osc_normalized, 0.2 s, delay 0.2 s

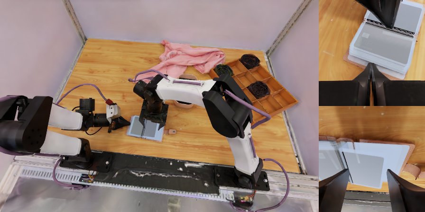R 180 63 26, 0 8 -100, -6 -100 -8, 60. L 182 173 21, 28 -90 -33, -96 -29 -2, 0. Camera -116 -3 714, 50 5 -86, 11 -99 0

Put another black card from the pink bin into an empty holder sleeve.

[0.002, 0.004, 0.001, 0.000, 0.000, 0.000, -0.36, 0.000, 0.000, 0.000, -0.008, 0.007, 0.011, 1.00]
